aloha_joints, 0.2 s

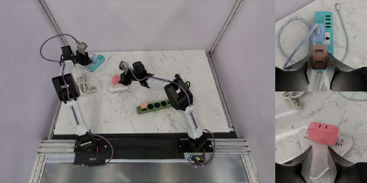R joints 38 133 95 13 -32 -11, 427 148 87, 27 90 -34, 95 -31 -7, 31. L joints 17 140 119 -20 41 31, 614 400 88, 74 -45 -50, -52 -85 0, 27. Camera -172 1 949, 50 3 -86, 0 -100 -3
[0.303, 2.447, 2.075, -0.348, 0.716, 0.536, 0.32, 0.660, 2.321, 1.665, 0.219, -0.552, -0.186, 0.36]

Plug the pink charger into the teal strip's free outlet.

[0.310, 2.484, 2.078, -0.347, 0.721, 0.541, 0.00, 0.660, 2.321, 1.665, 0.219, -0.552, -0.186, 0.35]
